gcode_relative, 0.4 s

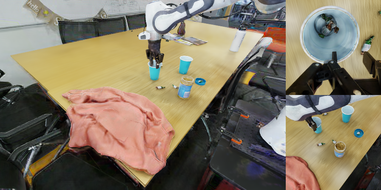R 694 -36 128, -10 -7 -99, -97 25 8, 49. Camera 252 697 533, 46 -65 -60, -79 -61 5

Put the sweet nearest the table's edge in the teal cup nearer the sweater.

G91 G1 X-26.0 Y42.1 Z-20.0 A-14.7 B4.5 C-7.5 S54.1
